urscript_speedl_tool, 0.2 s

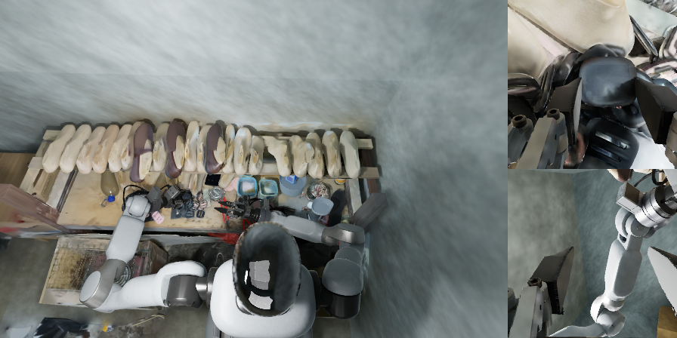R -160 1136 451, -92 -39 10, -40 91 -8, 61. L -353 1296 559, 50 73 46, 68 0 -73, 43. Camera 1340, 0 87 49, 100 0 0

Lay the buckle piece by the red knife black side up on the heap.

speedl(in_tool([0.000, 0.000, 0.000, 0.00, 0.00, 0.00]), a=5) # right
rq_move(95) # right
speedl(in_tool([-0.001, -0.002, 0.005, 0.00, 0.00, 0.00]), a=5) # left
rq_move(198) # left
